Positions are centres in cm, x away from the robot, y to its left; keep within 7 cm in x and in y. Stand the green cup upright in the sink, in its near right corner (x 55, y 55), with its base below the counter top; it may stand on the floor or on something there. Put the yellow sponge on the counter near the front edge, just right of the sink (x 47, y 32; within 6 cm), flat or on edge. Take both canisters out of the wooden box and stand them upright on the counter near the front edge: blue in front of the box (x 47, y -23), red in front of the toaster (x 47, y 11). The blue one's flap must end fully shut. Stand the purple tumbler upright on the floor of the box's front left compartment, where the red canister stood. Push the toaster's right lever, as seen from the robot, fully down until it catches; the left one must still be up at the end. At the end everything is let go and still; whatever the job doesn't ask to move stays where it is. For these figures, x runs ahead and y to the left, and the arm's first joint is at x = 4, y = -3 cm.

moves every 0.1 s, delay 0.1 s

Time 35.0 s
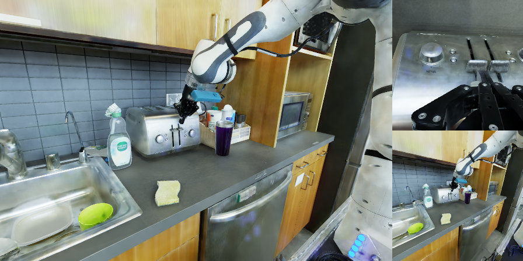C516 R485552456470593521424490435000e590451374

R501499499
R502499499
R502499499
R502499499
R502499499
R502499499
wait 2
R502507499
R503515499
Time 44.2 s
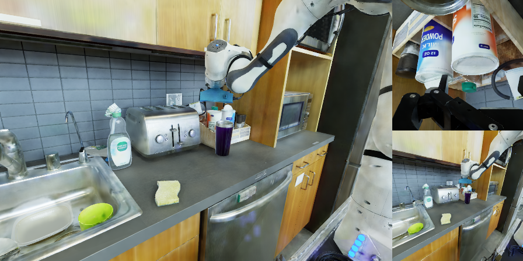C516 R525537491510571570401500514087e598448370

hold
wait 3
R502511508
R503521515
R502521516
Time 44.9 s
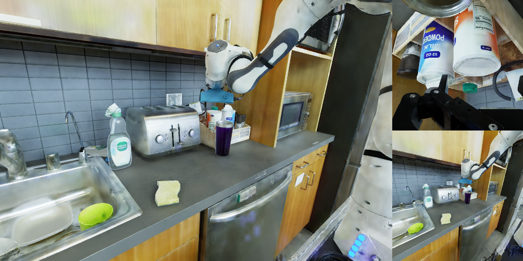C516 R526538490510571570401501514087e598448370

R499525520
R497524522
R495522524
R494516522
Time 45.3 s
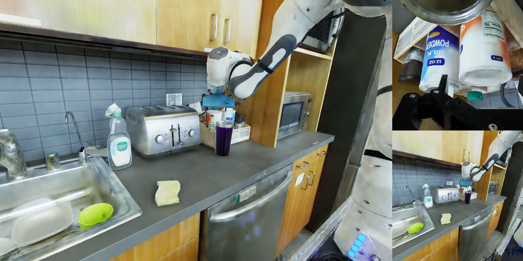C516 R529544493511571569401502514087e597449373

R492513522
R492511520
R492511520
R492511519
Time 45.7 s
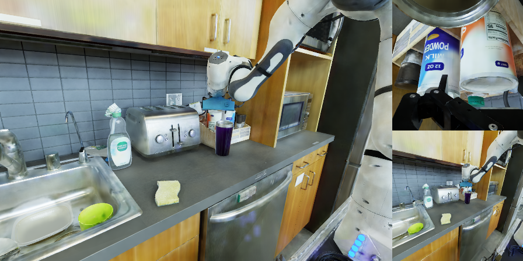C516 R529547496511571569401502514087e595450375

R493511519
R494512519
R495513519
R496512517
